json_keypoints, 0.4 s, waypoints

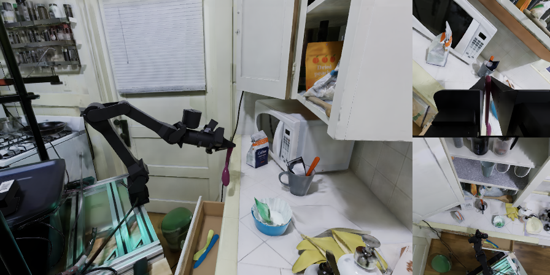R 363 -106 189, 86 -43 -28, -21 -78 58, 5. Camera -73 -691 510, 45 82 -36, 87 -50 -4
{"arm": {"points": [259.4, -53.9, 221.7, 365.2, -95.6, 181.3, 360.0, -115.5, 196.0]}}

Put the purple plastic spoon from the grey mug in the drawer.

{"arm": {"points": [207.8, -38.7, 80.1, 271.9, -80.4, -12.9, 279.0, -93.8, 0.1]}}
